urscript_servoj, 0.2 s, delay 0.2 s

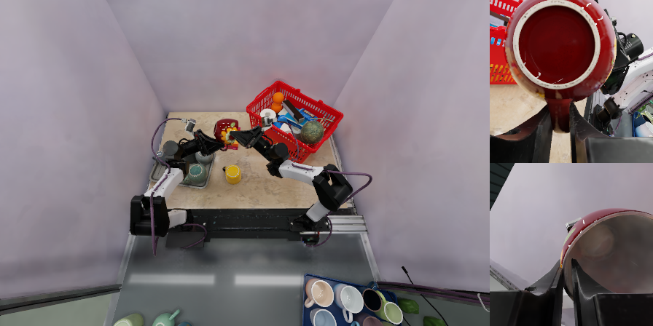R joints 43 92 52 73 -15 75, 286 61 399, 44 75 50, 57 20 -80, 10. L joints -4 71 38 56 63 -53, 283 118 326, 35 -92 15, -82 -22 53, 16. Camera -164 18 969, 48 0 -88, -1 -100 0
servoj([0.7423, 1.6142, 0.9096, 1.2664, -0.2558, 1.3158]) # right
rq_move(225) # right
servoj([-0.0703, 1.2307, 0.6590, 0.9751, 1.1016, -0.9303]) # left
rq_move(208) # left

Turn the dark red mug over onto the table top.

servoj([0.7477, 1.6127, 0.9104, 1.2853, -0.2410, 1.3172]) # right
rq_move(255) # right
servoj([-0.0681, 1.2309, 0.6633, 0.9676, 1.1128, -0.9233]) # left
rq_move(93) # left
